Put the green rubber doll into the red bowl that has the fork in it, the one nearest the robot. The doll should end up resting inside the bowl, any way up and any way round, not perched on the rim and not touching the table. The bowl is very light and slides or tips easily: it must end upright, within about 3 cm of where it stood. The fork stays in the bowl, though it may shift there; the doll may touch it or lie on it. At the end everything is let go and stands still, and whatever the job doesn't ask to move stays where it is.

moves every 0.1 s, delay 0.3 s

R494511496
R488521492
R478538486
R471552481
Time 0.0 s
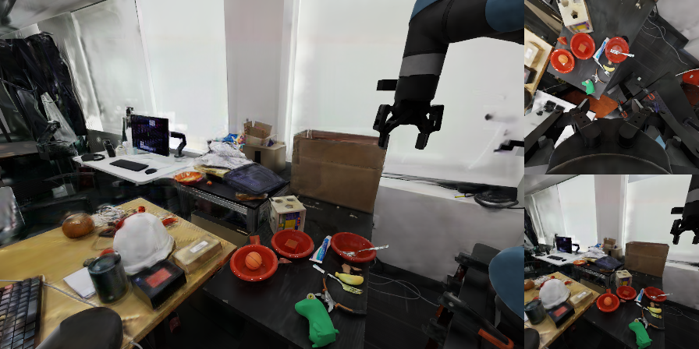C521 R586532375502600497600498503085

R462568475
R455580471500499500500
R450589467
R447594464
R446598462501499501500
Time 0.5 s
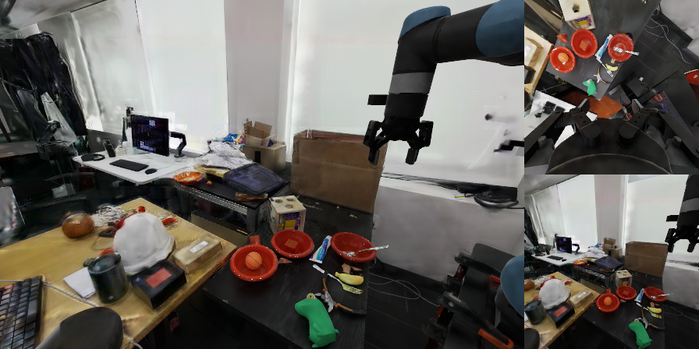C521 R579543372502600498600498503085

R445599461
R447602461
R448603462
R453606464
R457608467
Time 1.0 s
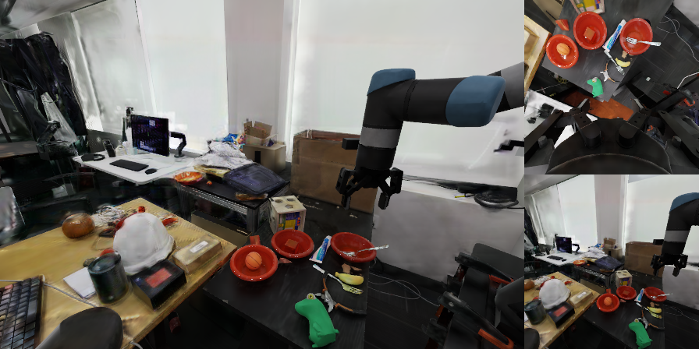C521 R562570362501600499600499504085

R466606472500499500500
R473604476
R482594481
R488585485
R494569489
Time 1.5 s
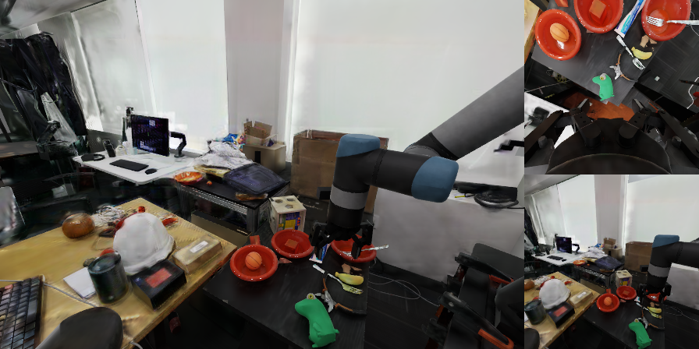C521 R548601354500600500600500504085

R498556492
R501538494
R502524496
R502514496
R503508497
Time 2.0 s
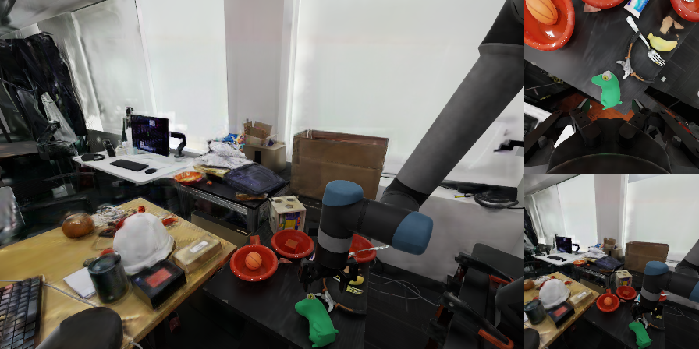C521 R543623350500600500600500505085

R502504497
R502503497
R502502497
R502501498
R501501499
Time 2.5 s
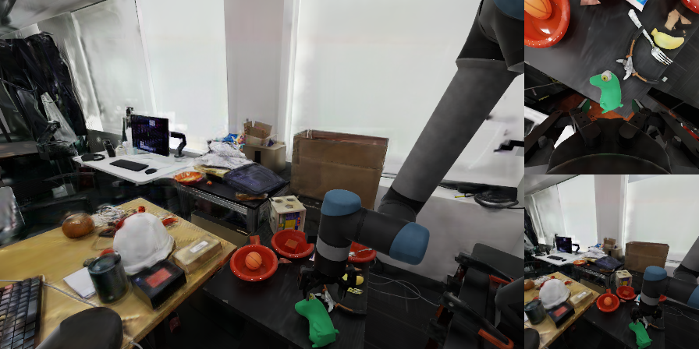C521 R543629350500600500600500505085

R501500499
hold
hold
hold
hold
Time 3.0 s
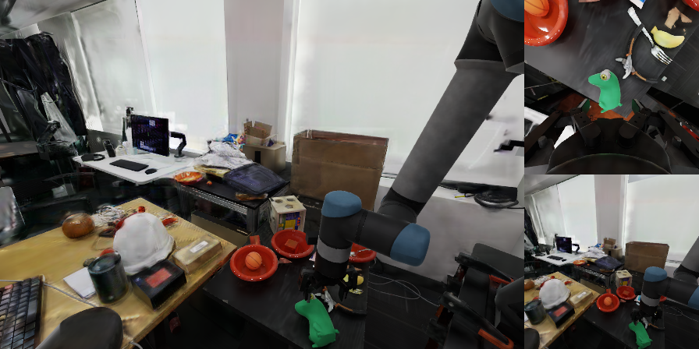C521 R544629349501600499600499505085

hold
R499508499
R499517498501501501500
R499529497
R499538496
R499543497
R499545498
R499542499
R499538500
R499531500
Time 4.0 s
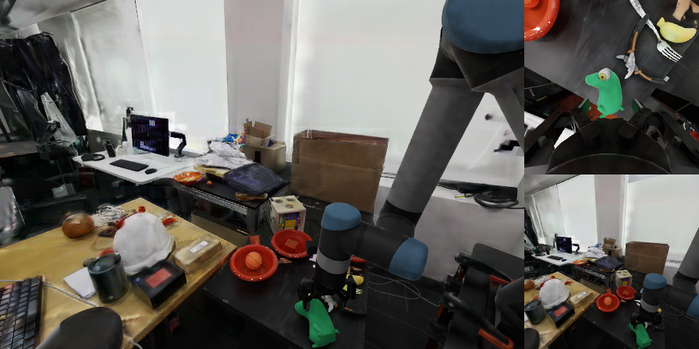C521 R544637348500600500600500504085

R499525500
R500517501500500500460
R500510501500500500460
R500504501500500500460
R499501501
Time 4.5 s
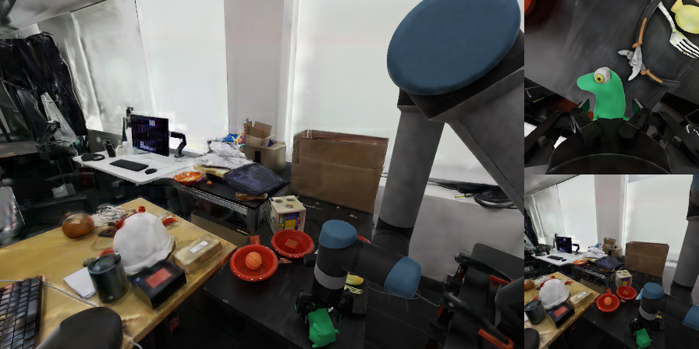C521 R544648348500600500600500504085

R499499501501500500460
R499498501501500500460
R499498502501500500460
R499498502500500500460
R499499502500500500460
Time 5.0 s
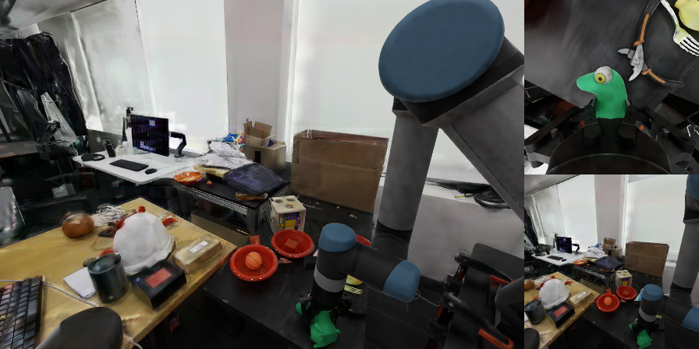C521 R544649348500600500600500504048

hold
hold
hold
hold
hold
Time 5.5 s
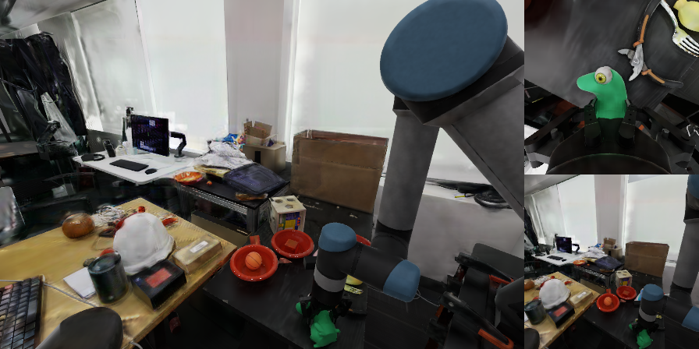C521 R543649348500600500600500504048

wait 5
R500489499
R500479499
R502462500500498500490
R503448501500495500490
R509435509500482500490
R515425517500470500490
R526429532500458499490
R535435545500451499490
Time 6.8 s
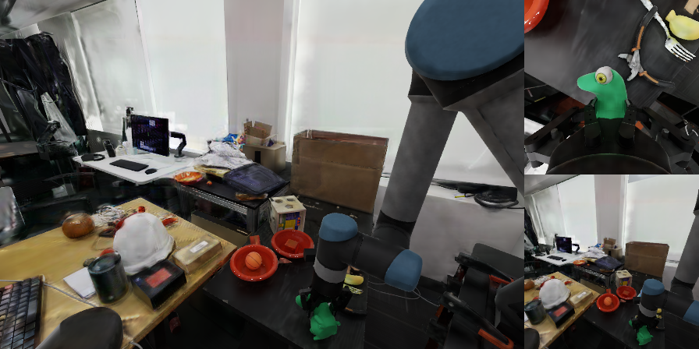C521 R543641349500600501600500506048

R545452557500447499490
R551467567500445499490
R555481572500444499490
R557490576500444499490
R558496577500444499490
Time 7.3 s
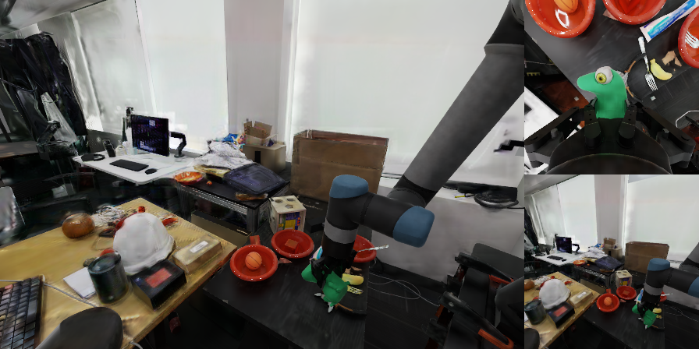C521 R550621360500600501589500546048

R559499578499444499490
R559500579499444499490
R558501580499444500490
R558501580500444500490
R558502580500444500490
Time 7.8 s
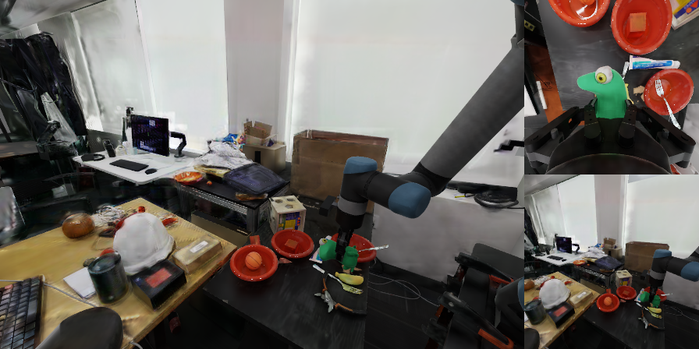C521 R565617380500600501554499584048

R557506578500445500490
R555510576500446499490
R549519566499451499490
R542526557499455499490
R531530541499468500490
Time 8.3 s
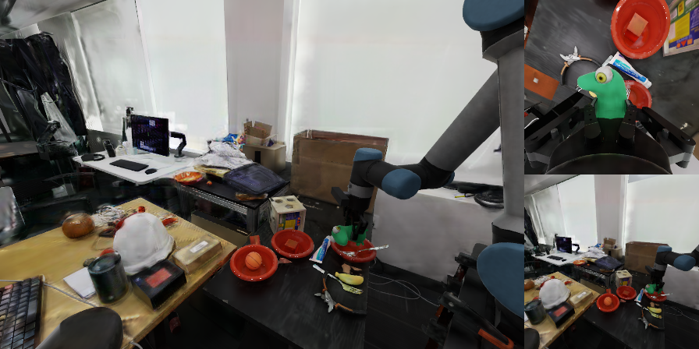C521 R584617407500600501492499600048

R521532527499478500490
R512526516499488500490
R506518508500494500490
R503512503
R501507501
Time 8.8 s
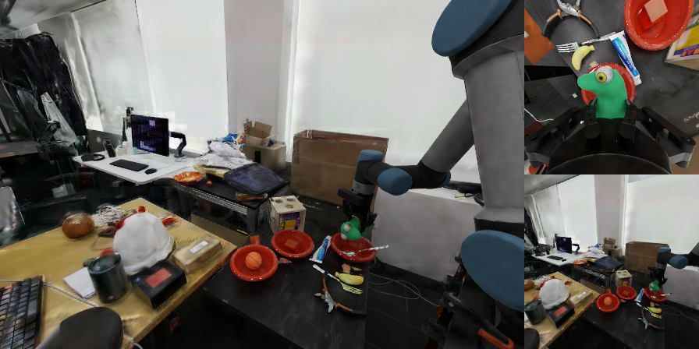C521 R595624424500600501453499588048

R501505500
R500503499
R500503499
R500502499
hold
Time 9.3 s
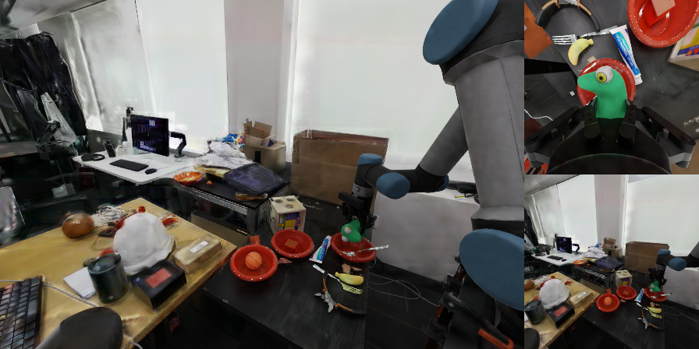C521 R596627425500600501450499586048

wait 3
R500507500
R501514500
R501523500499500500490
R502530501
R501532501
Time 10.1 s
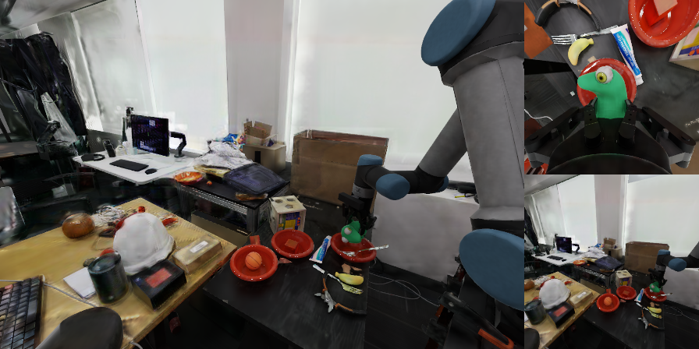C521 R596628425500600501449499586048

R501533501
R501529501
R500526501
R500521501
R500516501
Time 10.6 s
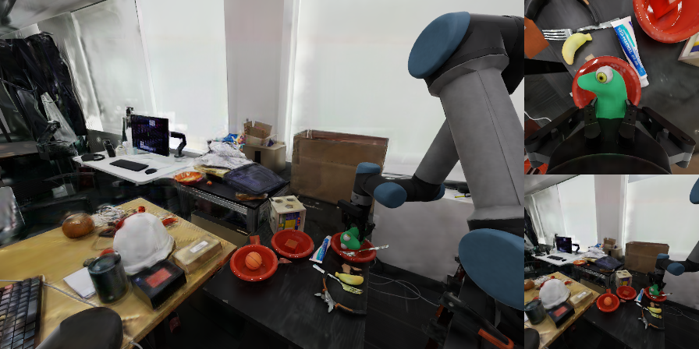C521 R597636425500600500449500586048

R500511501
R500506501
R500503501
hold
hold
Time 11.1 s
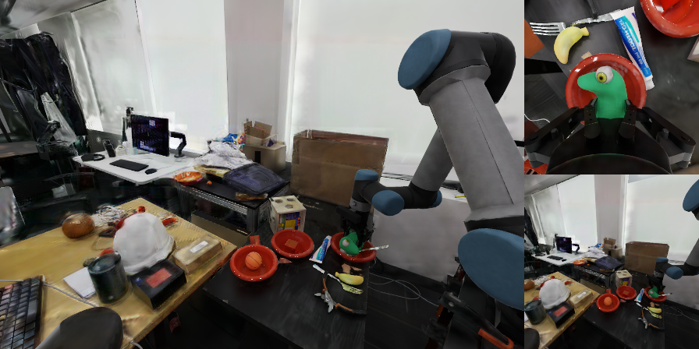C521 R597642425500600500449500586048

R500501501500499500537
R500501500500499500537
R500500500500499500537
R500499500500500500537
R500493500500500500532
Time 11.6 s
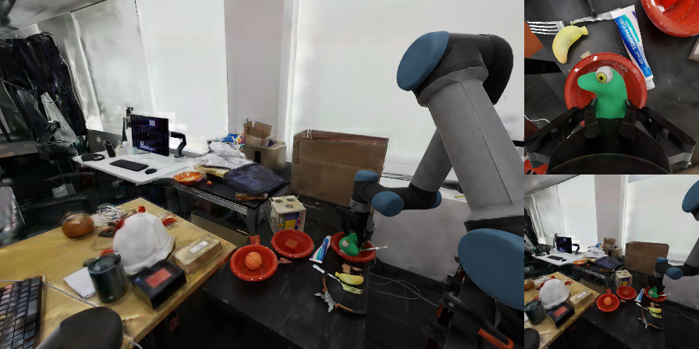C521 R597643425500600500449500586048

R500488500500500500518
R500475500
R500464499
R500451499
R500441499
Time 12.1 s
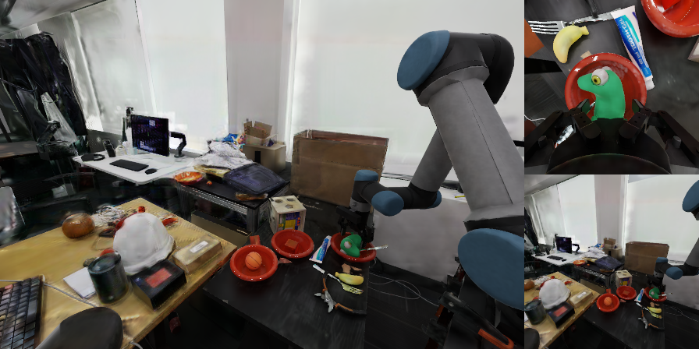C521 R597643425500600500449500586085

R500438499
R500438498
R500447498
R500456498
R500470498
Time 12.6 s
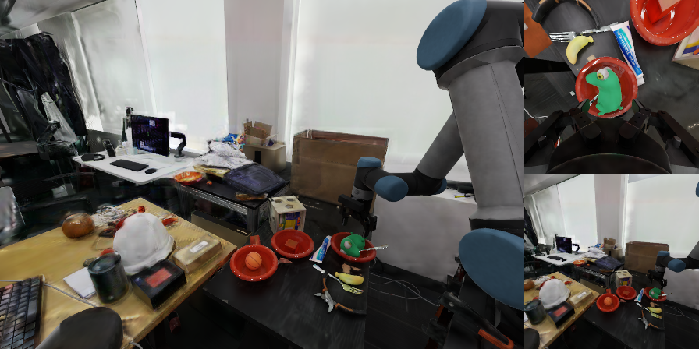C521 R597628426500600500449500586085

R500481498
R500489499
R500494499
R500496500
R500497500
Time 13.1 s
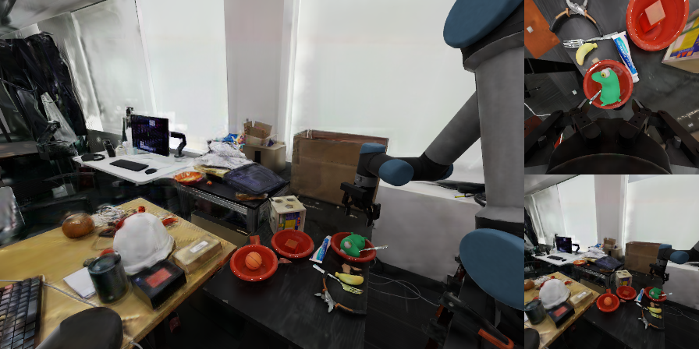C521 R597617425500600500449500586085

R500498500
hold
hold
hold
hold
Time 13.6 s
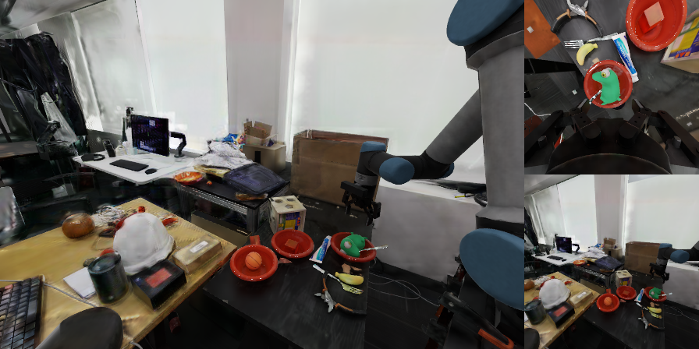C521 R597616425500600500449500586085

hold
hold
hold
hold
hold
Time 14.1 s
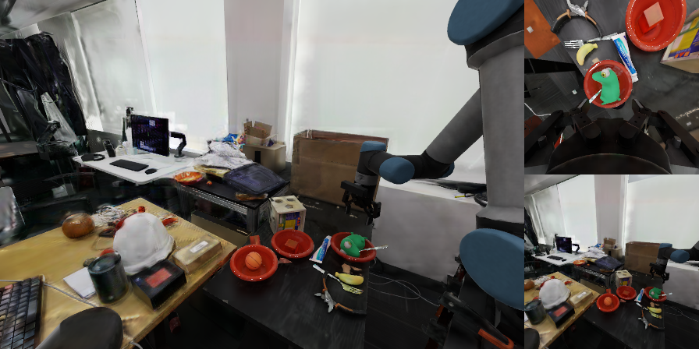C521 R597616425500600500449500586085

hold
hold
hold
hold
hold
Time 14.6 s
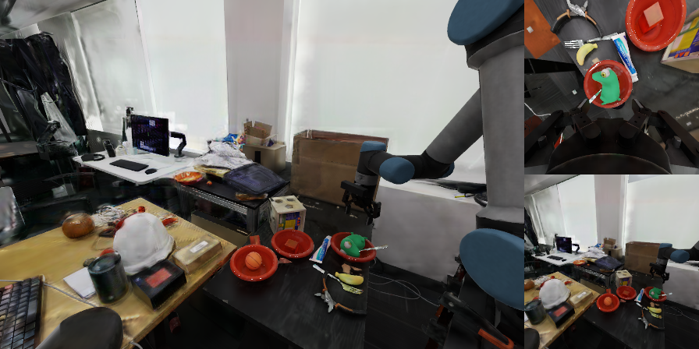C521 R597615425500600500449500586085

hold
hold
hold
hold
hold
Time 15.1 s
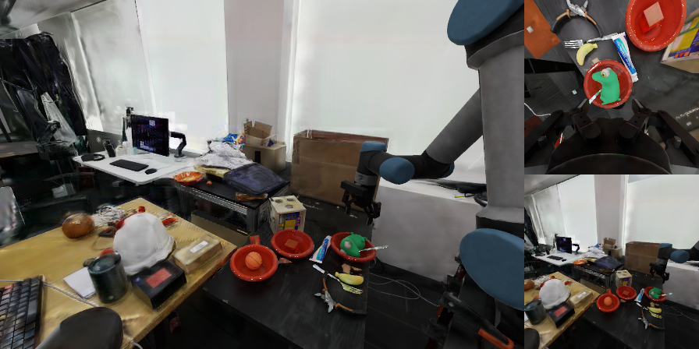C521 R597616425500600500449500586085

done
